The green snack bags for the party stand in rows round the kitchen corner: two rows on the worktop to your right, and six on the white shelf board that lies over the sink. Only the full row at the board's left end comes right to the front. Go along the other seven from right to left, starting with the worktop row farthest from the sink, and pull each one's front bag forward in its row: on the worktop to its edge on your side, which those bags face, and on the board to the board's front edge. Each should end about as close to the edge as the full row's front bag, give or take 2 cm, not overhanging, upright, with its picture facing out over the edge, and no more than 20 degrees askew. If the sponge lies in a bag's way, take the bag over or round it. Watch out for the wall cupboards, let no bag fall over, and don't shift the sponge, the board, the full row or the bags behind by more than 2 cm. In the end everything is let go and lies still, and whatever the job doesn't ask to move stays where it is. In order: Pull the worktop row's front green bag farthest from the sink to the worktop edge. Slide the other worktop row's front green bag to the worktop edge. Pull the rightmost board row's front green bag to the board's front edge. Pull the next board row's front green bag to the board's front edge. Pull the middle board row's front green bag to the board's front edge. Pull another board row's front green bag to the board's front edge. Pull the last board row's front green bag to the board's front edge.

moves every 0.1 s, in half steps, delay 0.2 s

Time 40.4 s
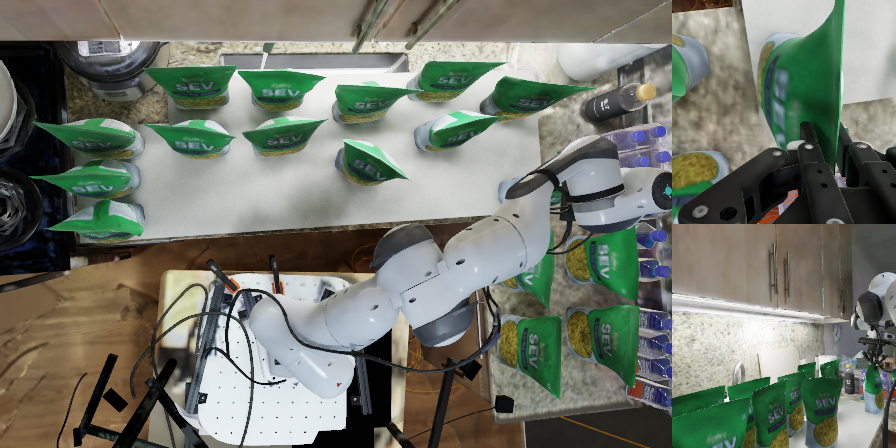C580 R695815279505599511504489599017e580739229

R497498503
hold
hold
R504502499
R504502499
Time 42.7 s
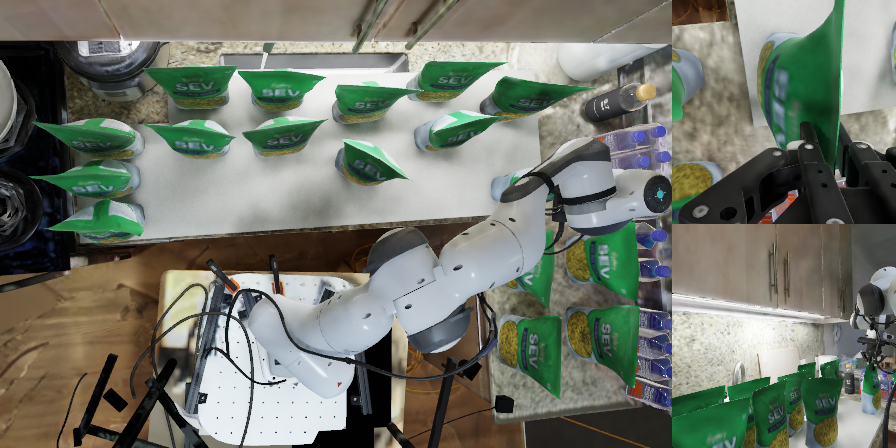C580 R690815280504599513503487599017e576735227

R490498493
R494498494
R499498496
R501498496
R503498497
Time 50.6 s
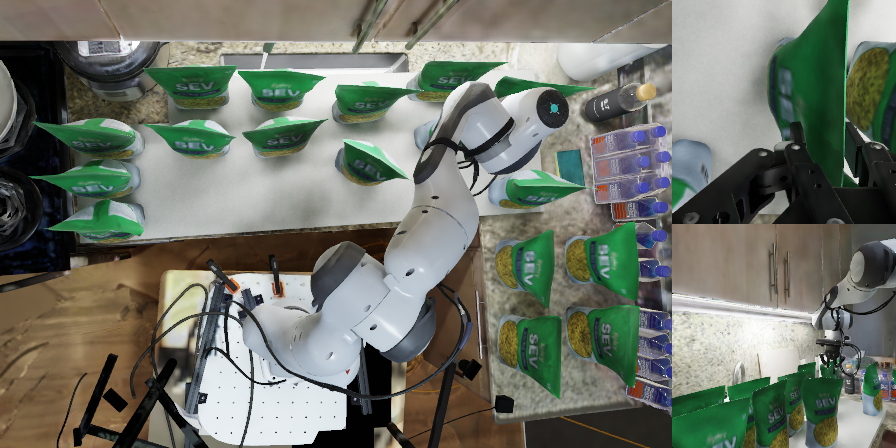C580 R635815315499599511479489597023e553722224

R504506507501496504482
R504504507500498503482
R504504507500498503483
R504486507
R504466504
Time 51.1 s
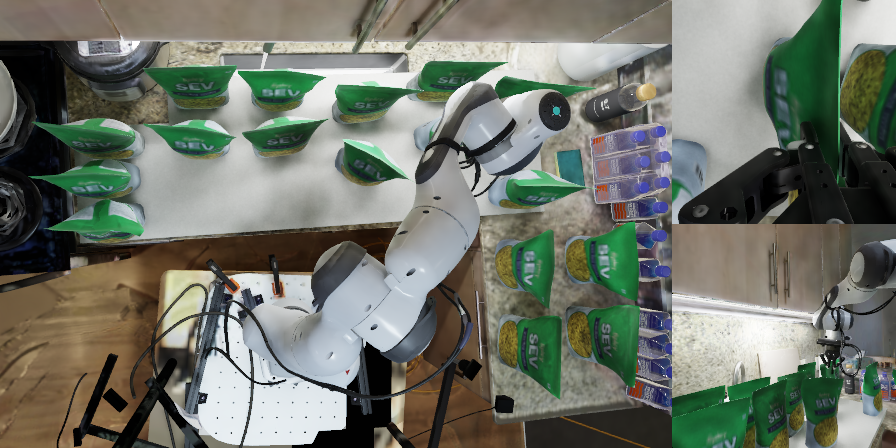C580 R635815315498599512477488596017e554723224

R503466503
R501468501
R501470501
R501470499
R501470499
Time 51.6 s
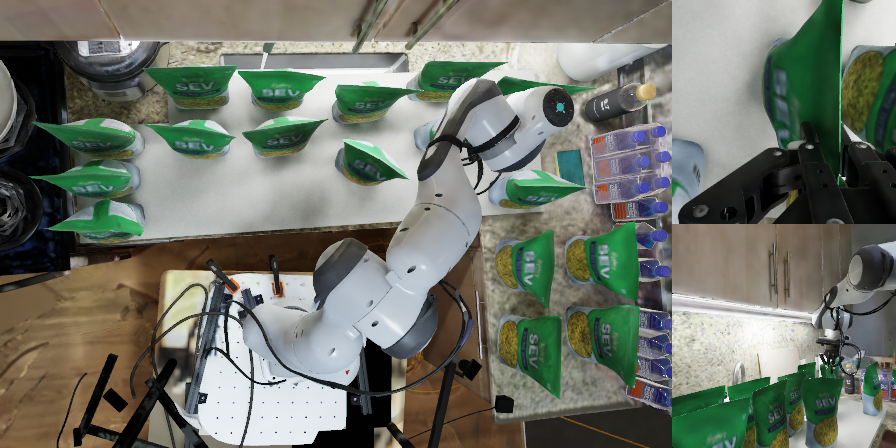C580 R635815316497599511476488596017e554723225

R501470499
R501474499
R500480497
R497488494
R494494494
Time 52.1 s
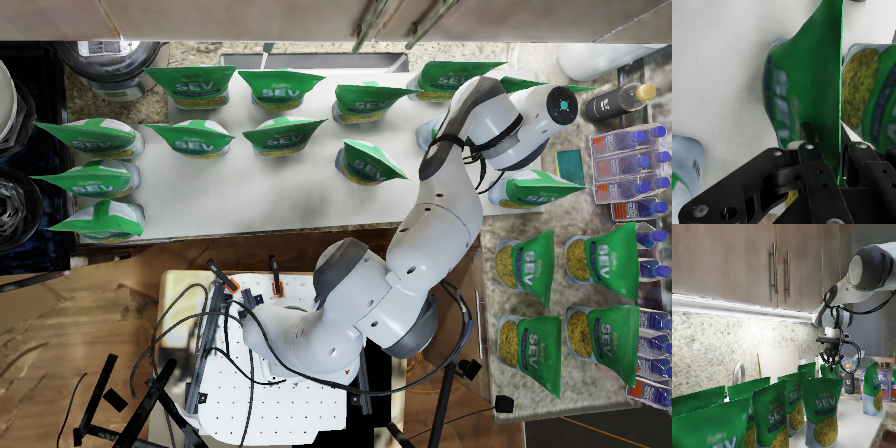C580 R636812316497599512476488596017e555723225

R494498494
R494500497
R494502497
R494502497
R494502497
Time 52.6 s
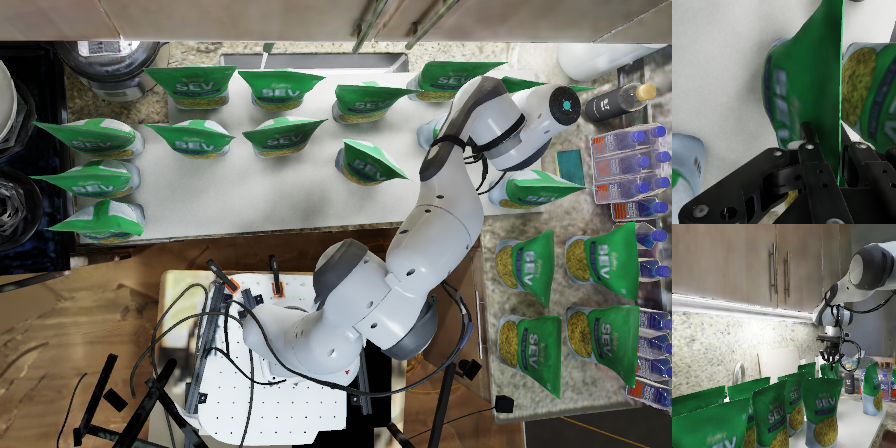C580 R636811316497599512476488596017e554723224

R494502497
R496502496
hold
hold
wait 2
R504500501
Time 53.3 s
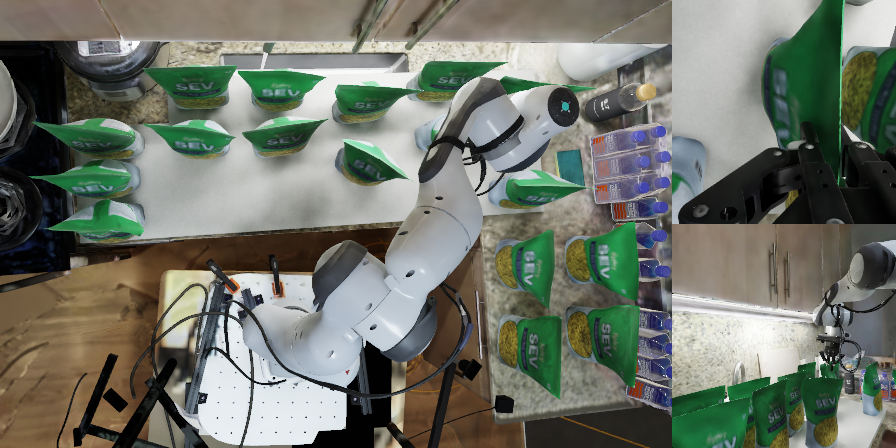C580 R635811315496599512476488596017e554723224

R504502501
R504502501
R503502503
R503502503
R503502503
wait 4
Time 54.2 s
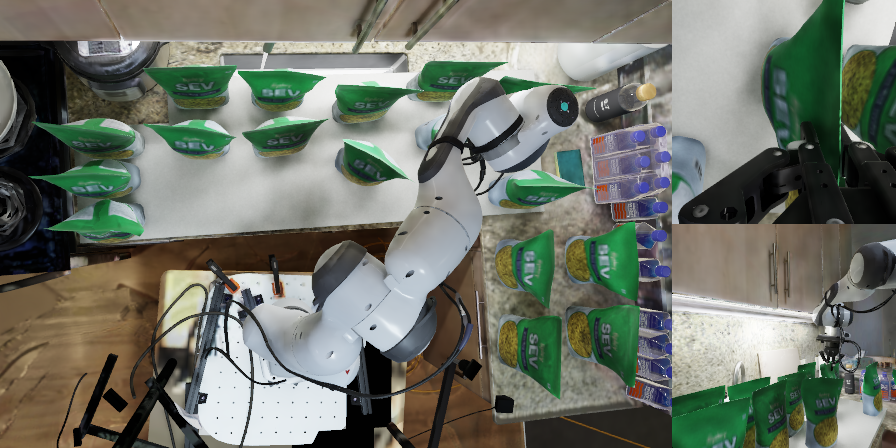C580 R635811316497599512476488596017e554722223

hold
R502500475500506500490
R504500450499512499490
R503500422500518500490
R499496404500522500490
R493492398501522501490
R490490395503520500490
R487490396503520500490
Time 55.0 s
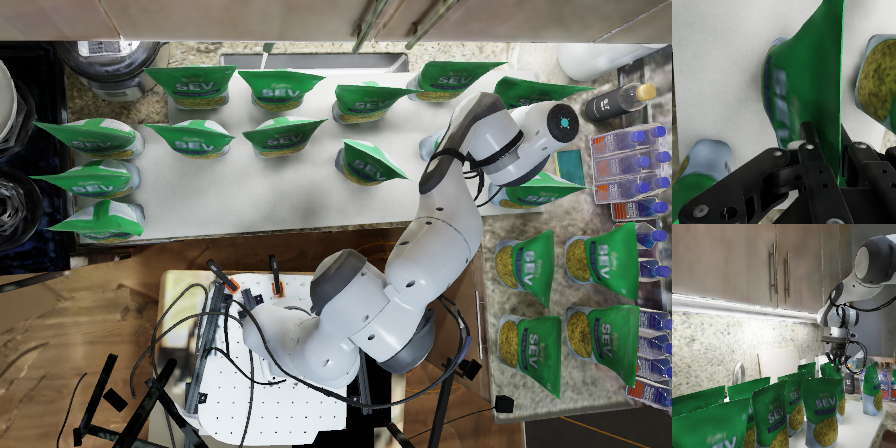C580 R638812306499599511485489598017e552720219

R487492396503520500490
R486492422504514501490
R488492432504510501490
R491492441503508500490
R494494444501506499490
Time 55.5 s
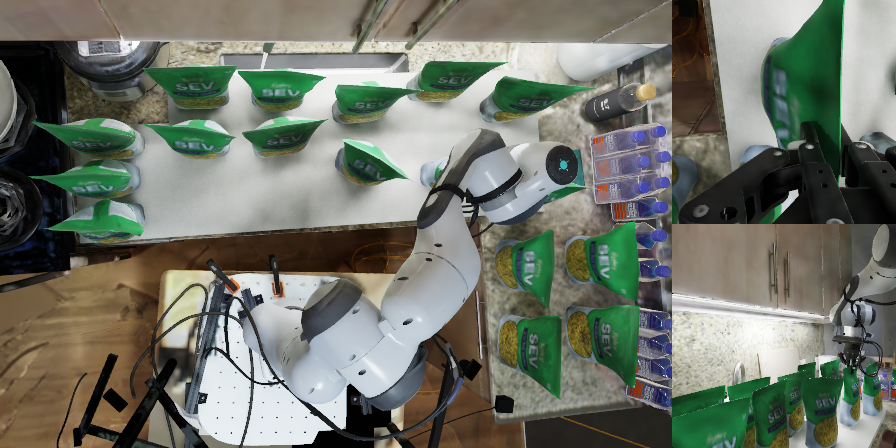C580 R637812288500599511497489599017e548716207

R495492448
R497492455503504500490
R498490470
R500494477
R501498482
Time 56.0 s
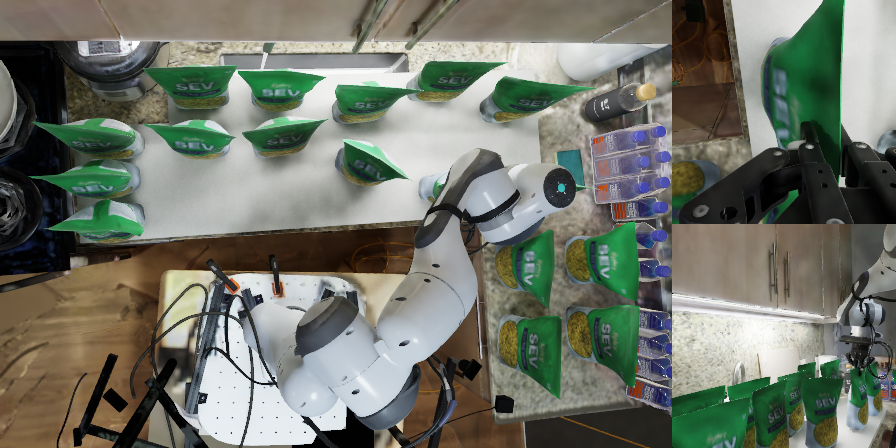C580 R637812279500599511501489599017e545715201

R501502482
R503504480501500499490
R503504480
R503502480
R503498483
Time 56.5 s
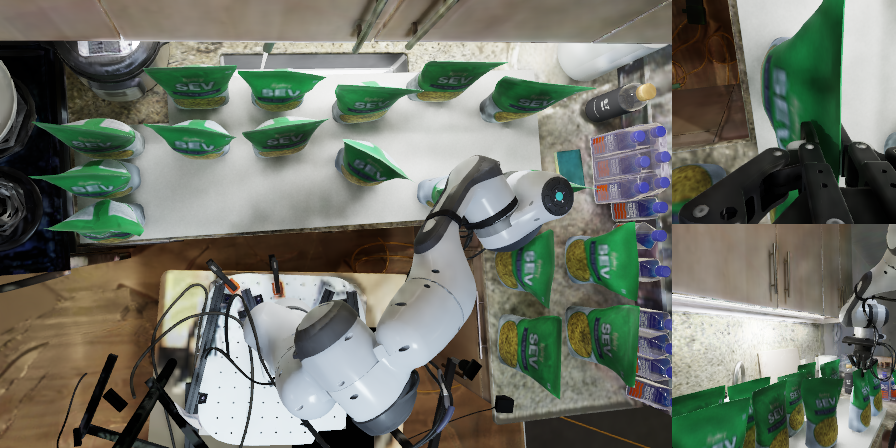C580 R636814276500599511502489599017e544715200

R501496487
R503496489
R503494489
R504494490
R504494490
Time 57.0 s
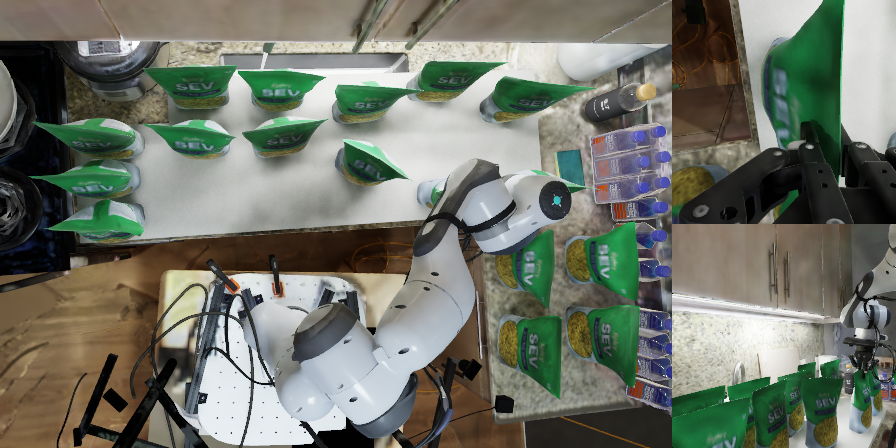C580 R636815275500599512503488599017e544714199

R503494491
R501494496
R499496499
R497496503
R496498504
R497498503
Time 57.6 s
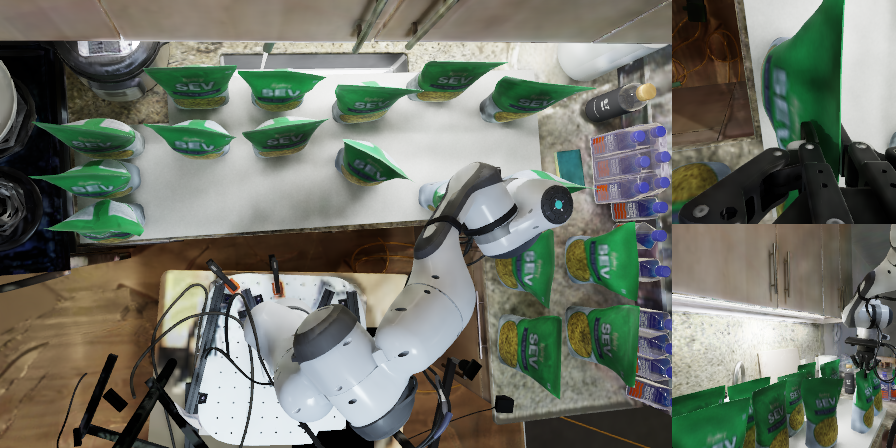C580 R637814274501599512502488599017e544714198

hold
hold
hold
hold
hold
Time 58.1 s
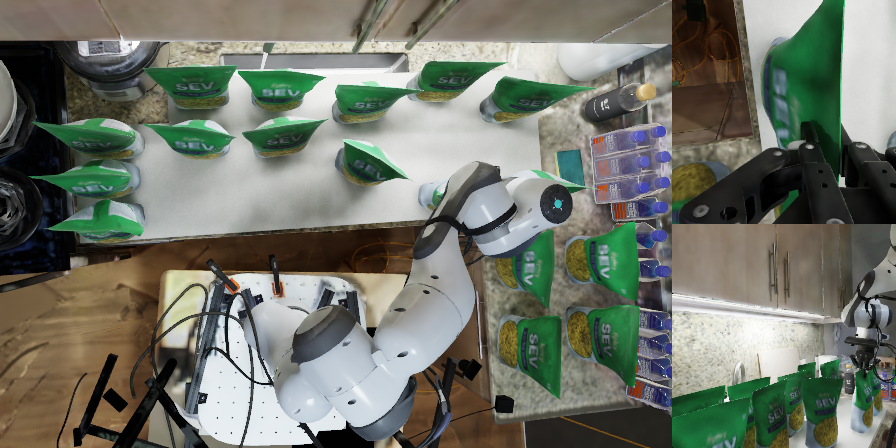C580 R637814274501599512502488599017e543714198

hold
R499504501
R499508501
R499510501500502500540
R501510501500502500540
R501506501500502500540
R503508503500502500535
R501484499500502500526
R501460496499502501517
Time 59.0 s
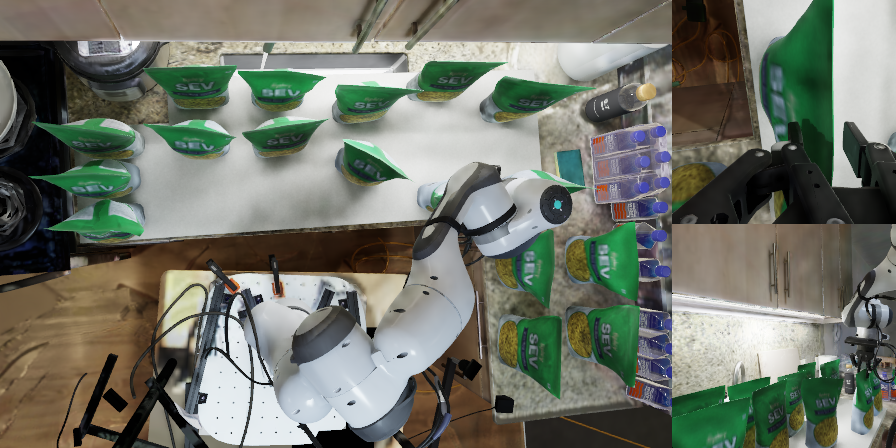C580 R637814274501599512502488599045e543714197

R497418492499502501507
R493386487
R467398496496510501500
R444422506496518501500
R431454514496522501500
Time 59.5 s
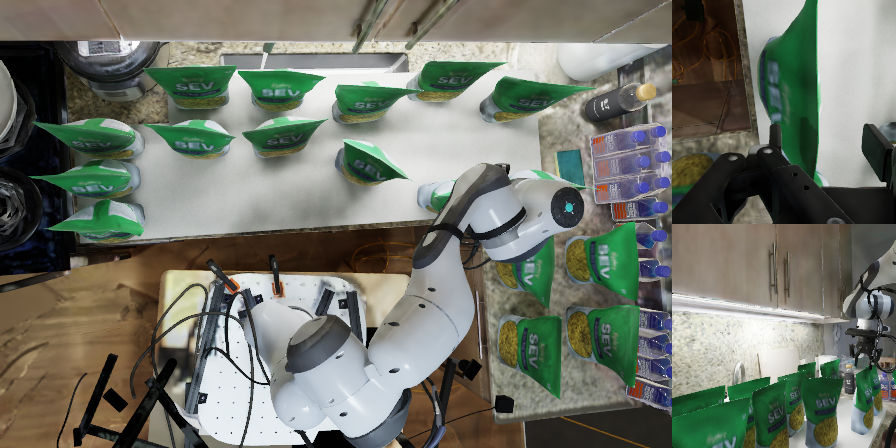C580 R635799273501599514501486599061e540714193

R420482519494524503500
R414502519494526503500
R411512520494526503500
R407514518496526501500
R405512520496526501500
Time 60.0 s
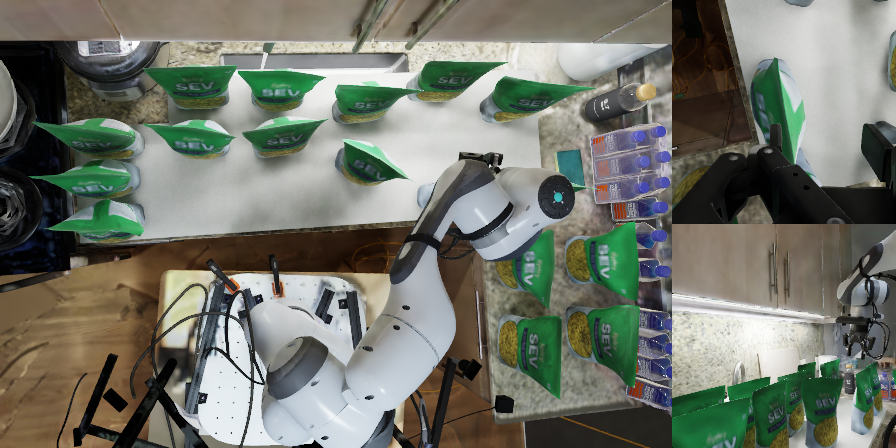C580 R621791278502599514514486598061e533714186

R405510520497526500500
R407510521497526500500
R406510522499528501500
R408510522499528501500
R408510522499528501500
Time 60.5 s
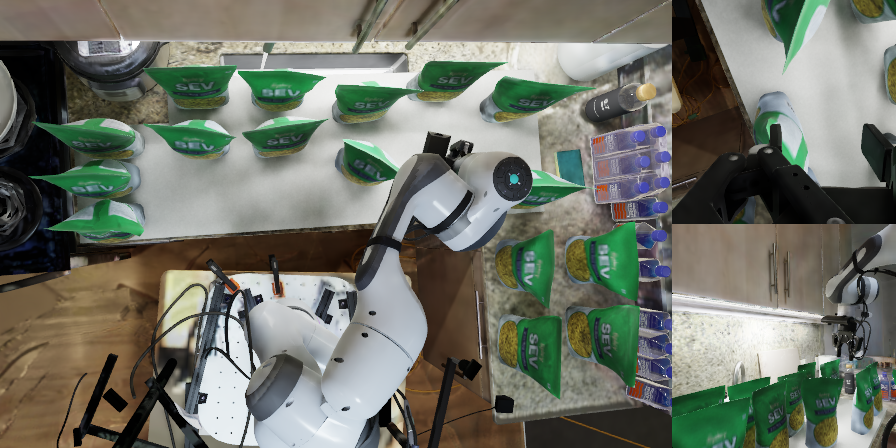C580 R606791283504599512526487596061e528714182

R408510522499526501500
R413510524500526503500
R434510516499520504500
R442510513499518504500
R449510512500516506500
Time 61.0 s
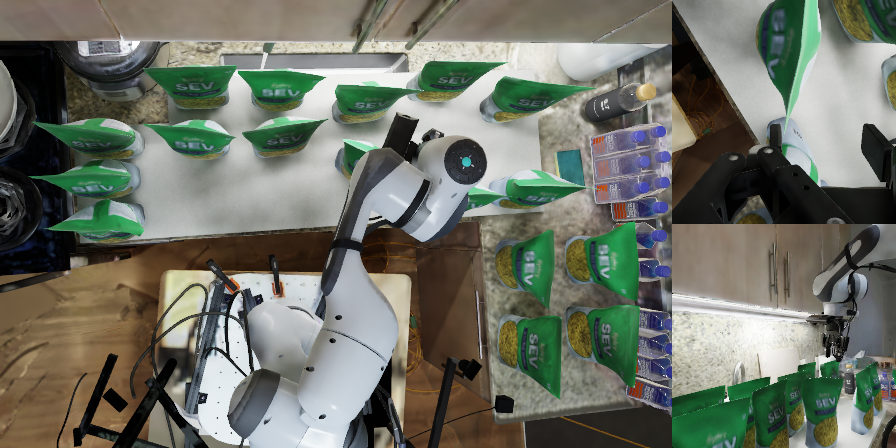C580 R590790288507599511538487591061e522715178

R452510512499516507500
R453510511499514507500
R456510510500512508500
R461510509500512508500
R463510509500510508500
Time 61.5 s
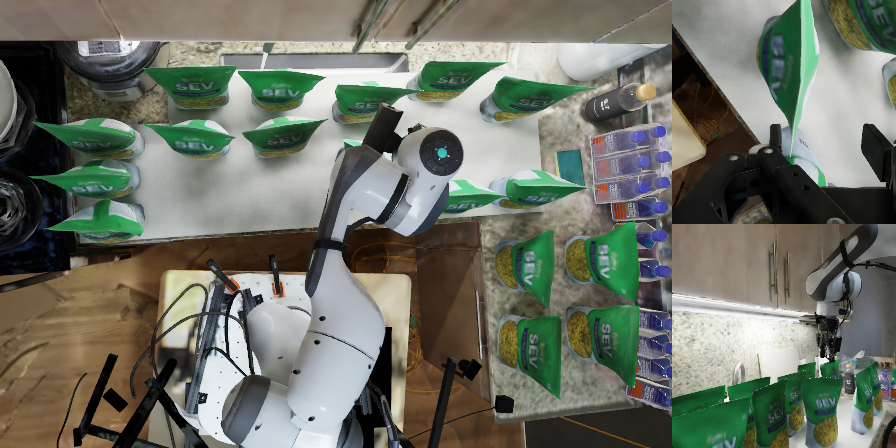C580 R583790290509599511545486588061e520716177

R465510508500510508500
R465510508500510508500
R466510506500510508500
R470510505500508508500
R476510502500506508500
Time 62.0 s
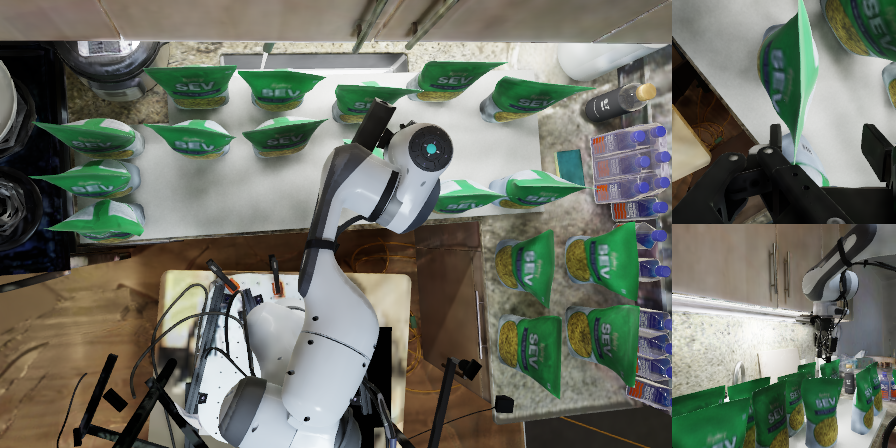C580 R579790292509599511548486587061e520716177

R479510502500506508500
R482510502500506508500
R482512502500504508500
R482512502499504507500
R487510502499504507500
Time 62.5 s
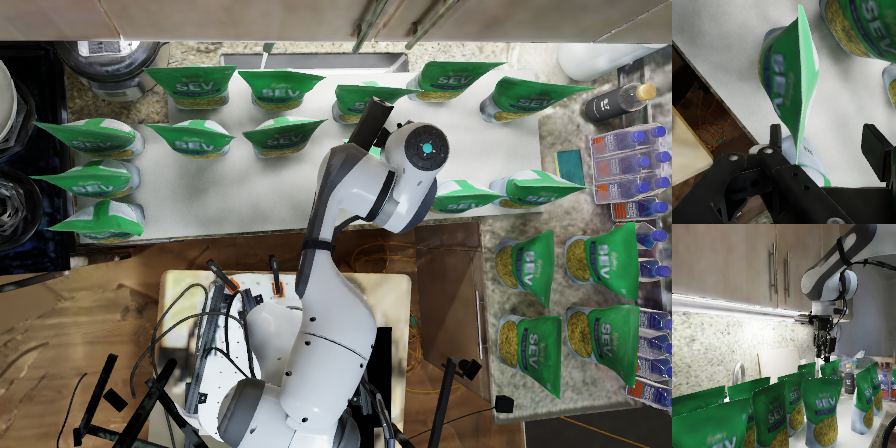C580 R578790292509599511549486586061e519716176

R492506503
R497502503
hold
R504502501
R503502503
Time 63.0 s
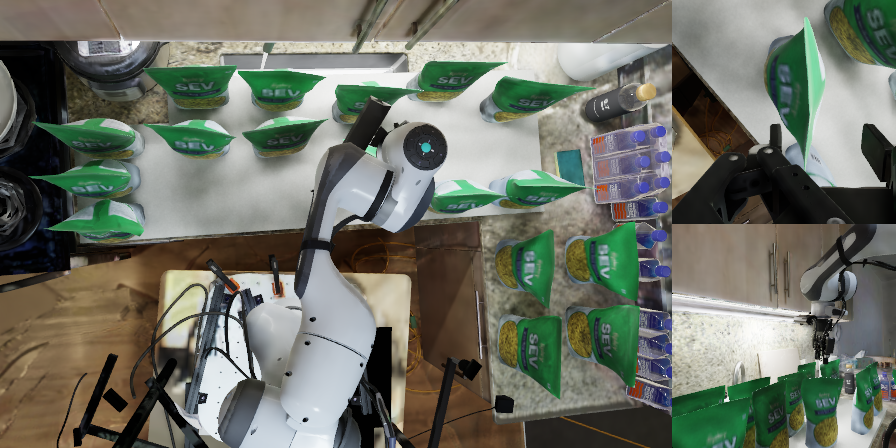C580 R575791292507599510551488585061e520716176

R503502503
R501500504
R501498504
R501498504
R503496503
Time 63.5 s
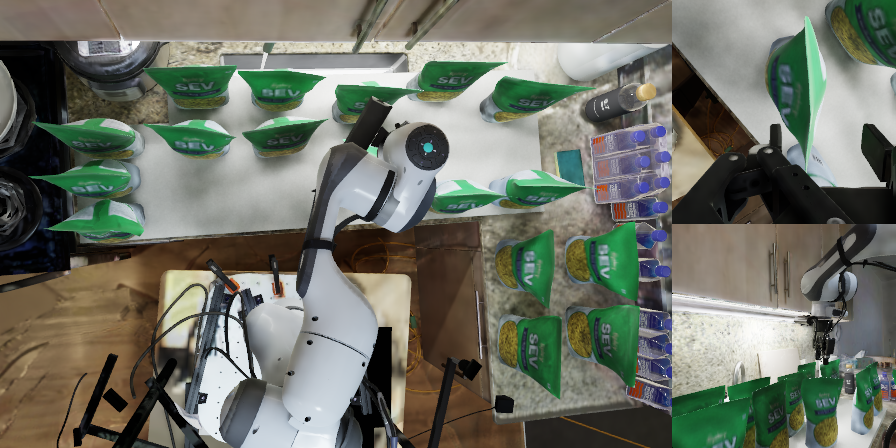C580 R576792292506599510551488585061e520716176

R503496503
R508522500501496499493
R513546496501492499493
R518576493501488499486
R521596490501484499492
R515598493501486499493
R511590497503490497500
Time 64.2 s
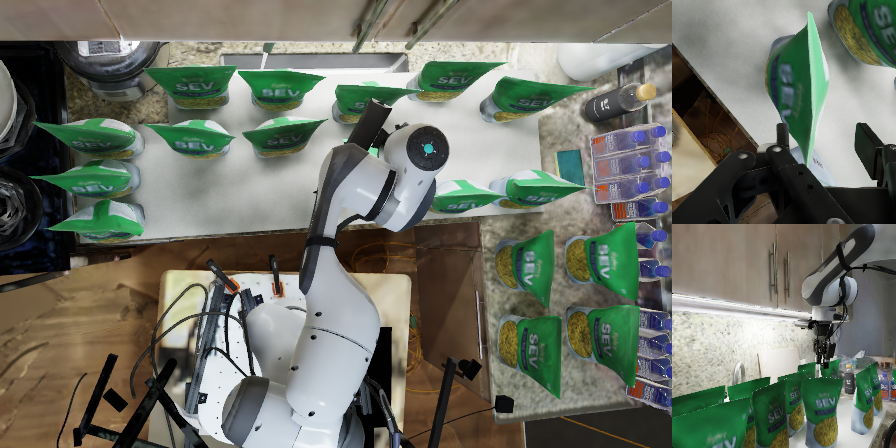C580 R577797292505599510550489586049e521716178

R507562498503492497500
R504552499503492497500
R506544500503494497500
R504544501503494497500
R504536499503494497500
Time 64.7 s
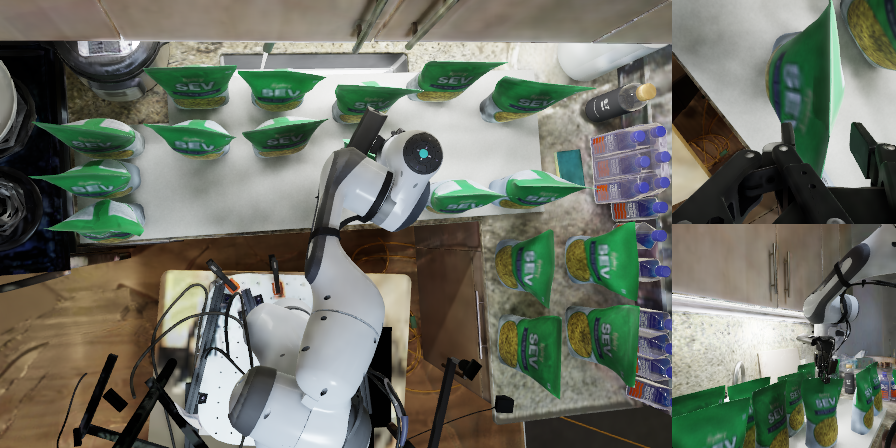C580 R579810291504599509547490587045e523715181

R503526497503494497460
R503514497503494497460
R503508497504494496460
R503506497504494496467
R501506493503494497477
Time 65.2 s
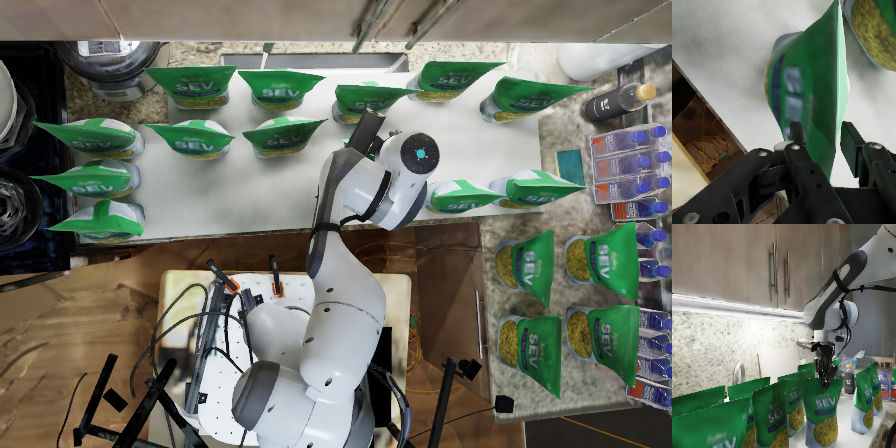C580 R579815292505599510547489587022e524714183

R500506492503494497483
R500506492500496497484
R498506490500498497484
R500486492499500499484
R498466493
